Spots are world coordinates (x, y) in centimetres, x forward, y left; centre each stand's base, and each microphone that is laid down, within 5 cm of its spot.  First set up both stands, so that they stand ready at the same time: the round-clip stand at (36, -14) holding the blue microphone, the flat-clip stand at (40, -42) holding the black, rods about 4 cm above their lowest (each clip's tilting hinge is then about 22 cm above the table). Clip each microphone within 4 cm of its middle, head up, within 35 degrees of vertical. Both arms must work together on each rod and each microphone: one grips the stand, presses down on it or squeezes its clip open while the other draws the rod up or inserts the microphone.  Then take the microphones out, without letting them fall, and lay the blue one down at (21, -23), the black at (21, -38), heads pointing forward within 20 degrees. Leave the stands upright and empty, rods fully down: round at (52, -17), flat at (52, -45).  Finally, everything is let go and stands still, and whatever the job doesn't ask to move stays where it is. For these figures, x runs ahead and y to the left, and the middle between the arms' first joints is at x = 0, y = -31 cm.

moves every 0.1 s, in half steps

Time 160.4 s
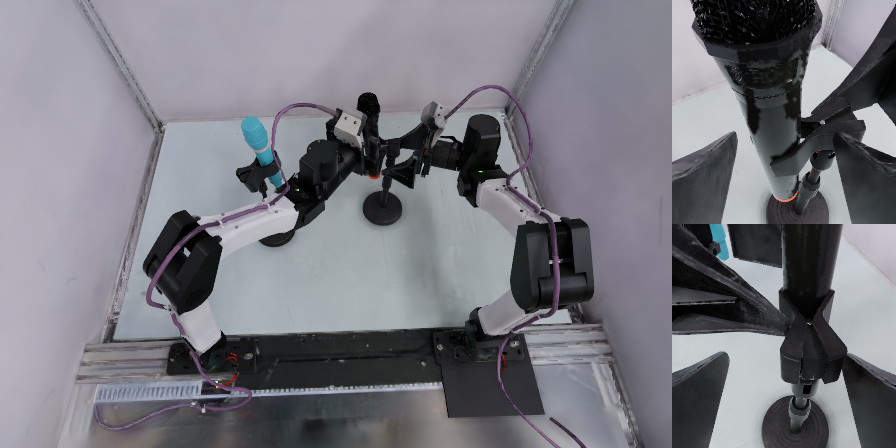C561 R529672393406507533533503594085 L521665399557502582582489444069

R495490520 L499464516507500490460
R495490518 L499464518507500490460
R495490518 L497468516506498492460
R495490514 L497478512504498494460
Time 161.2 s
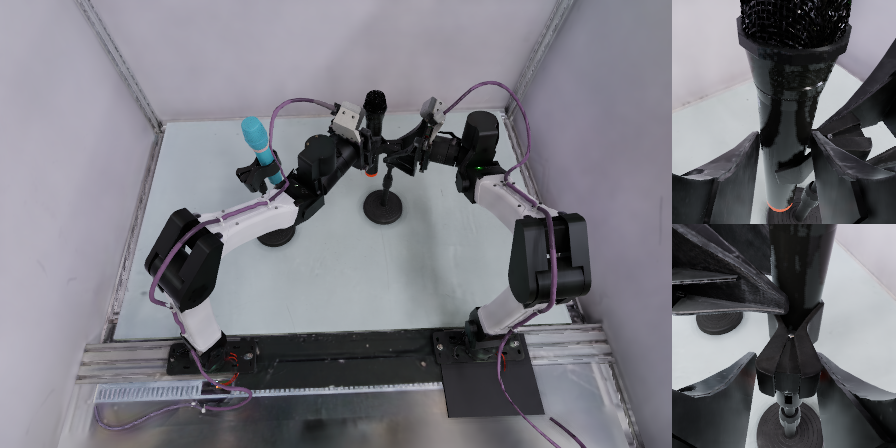C561 R529671396407507535535503594043 L521663402557500582581488443036

R500496492502496500460 L502482498
R504498492502498500469 L502486496
R506500492498498500475 L502494494
R509500490498498500475 L502494494
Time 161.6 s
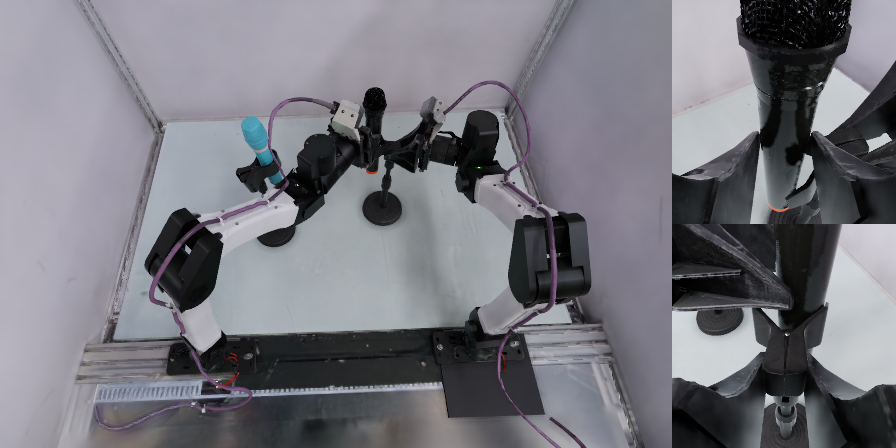C561 R529671396406506534534502594026 L520662402557498582582488443036

R509500490498498500475 L502496494
R507500490 L502496494
R505500490 L502496494
R505500490 L502496494
R505500490 L502496496
R505500490 L502498496
R502500492 L502498496
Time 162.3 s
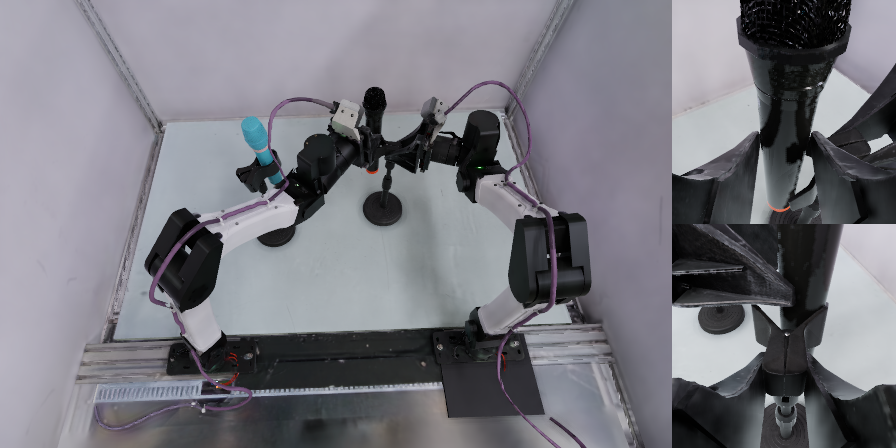C561 R529671396406506533533502594026 L520661402557498582581488443036

R502500492
R500500492
R500500494
R500500494
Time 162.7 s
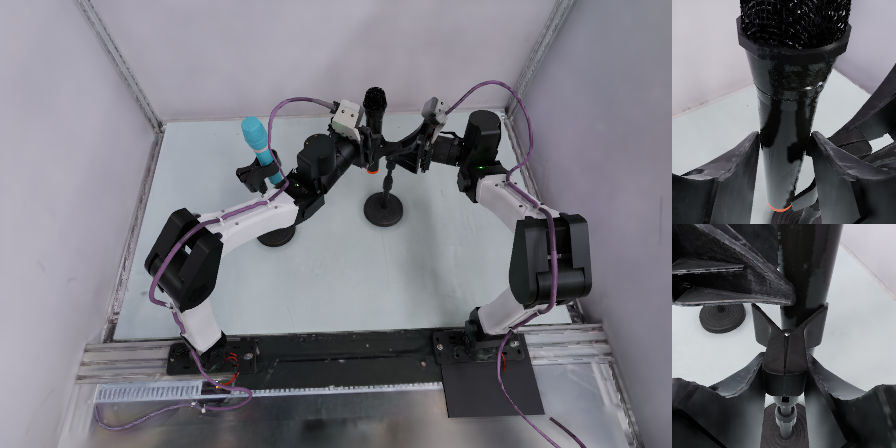C561 R530671395406507533533502594026 L521661402557497582581488443036

R498500496
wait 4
L500500498
L504500496
L506500494
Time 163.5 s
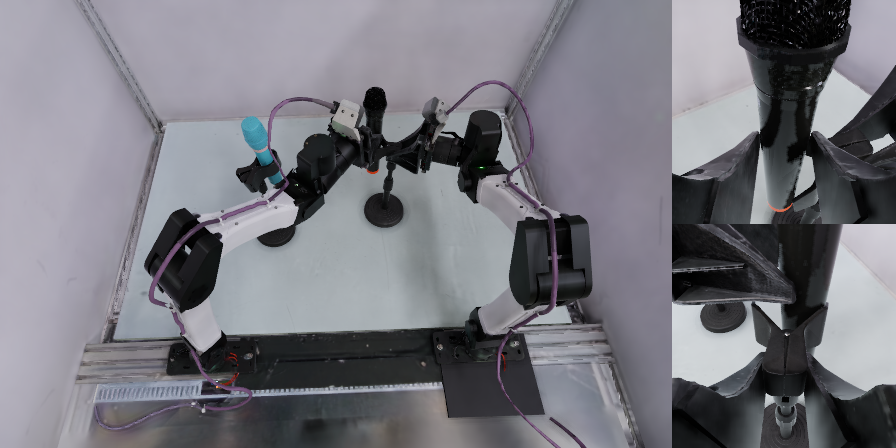C561 R530671395406507533533503594026 L521661402557497582581488443036

L506502494
L506502496
L506502496
L506502496
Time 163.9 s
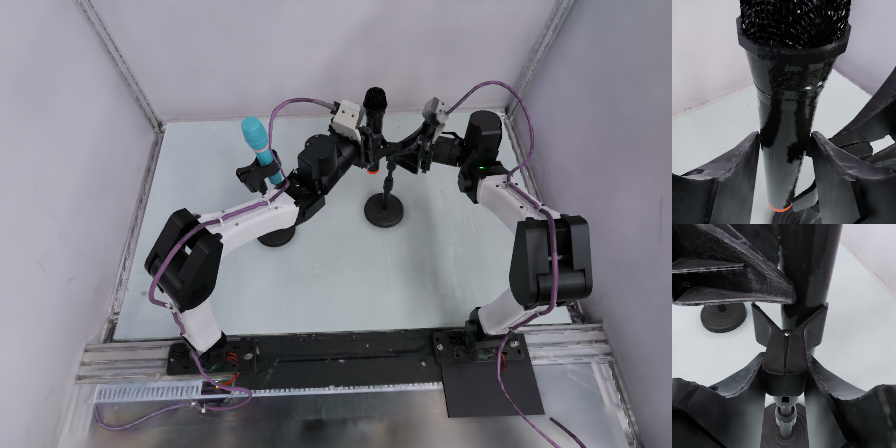C561 R530671395406507533533503594026 L521661402557497582582488444036

L506502496
R498500502502500500514 L504500496
R498500502502500500506 L504500496
R498500502502500500513 L504500494
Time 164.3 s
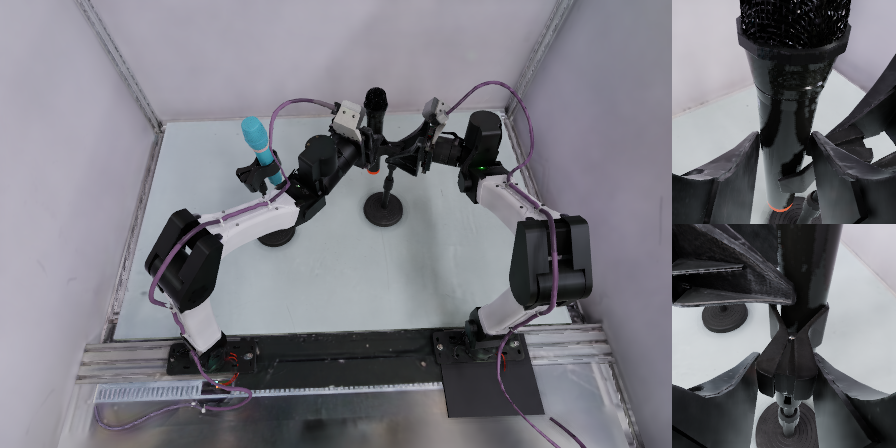C561 R530671395406507533533503594037 L521661401557497582582488444036

R496500504 L502502494
R496500506502502500509 L498502496
R496500506502502500506 L496502496
R496500506502502500540 L496502496
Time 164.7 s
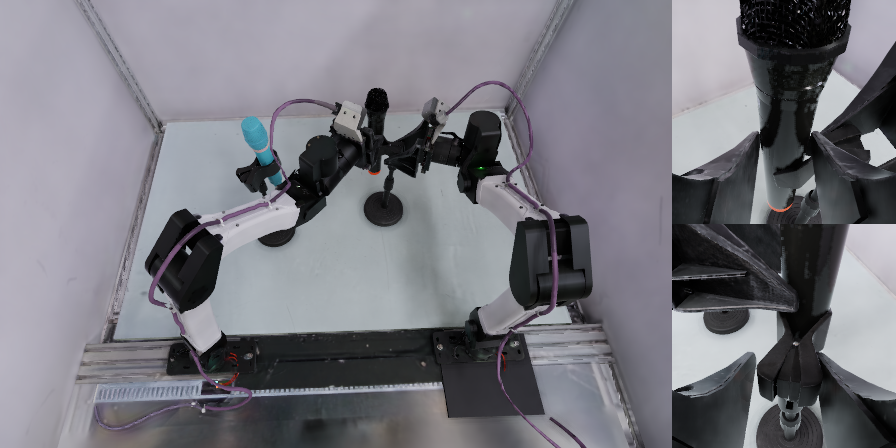C561 R529670394405506532532502595050 L522661401557497582581488443036

R498504508500504500540 L496502496
R501506510500504498530 L496502496
R502508508498504498505 L496502496
R504508508 L496502496
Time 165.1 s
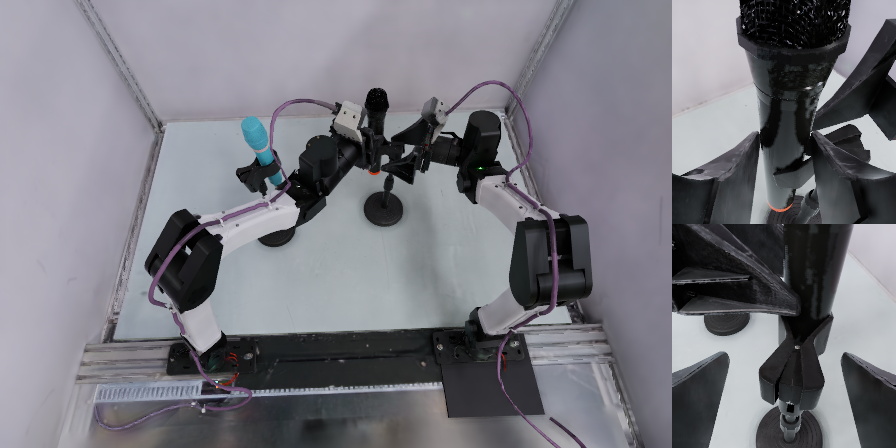C561 R529670394405505531531502595085 L522661401557497582581488443036

R504508508 L496502496
R504508508 L496502496
R504508508
R502506508
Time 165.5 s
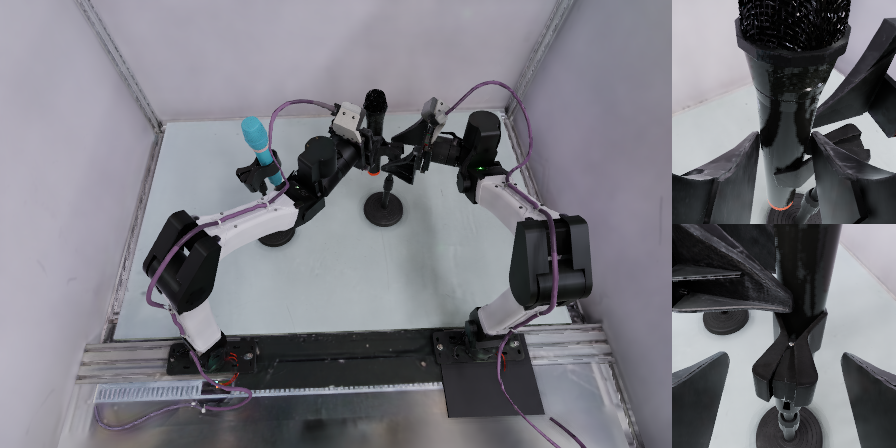C561 R529670395406506532533502595085 L521661400557498582581488443036

R502504506
R502502506
R500500504
hold
